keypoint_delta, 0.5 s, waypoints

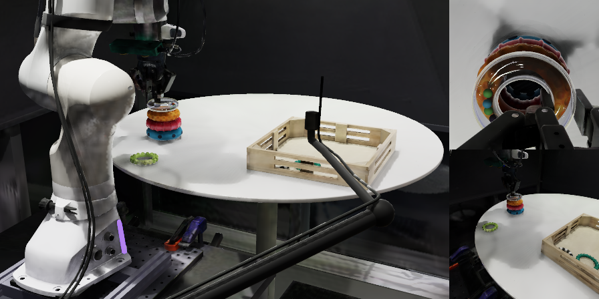R -191 409 1579, 0 100 0, -90 0 44, 23. Camera 503, 0 32 95, 100 0 0

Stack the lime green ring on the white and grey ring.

R501466497508500495487499505
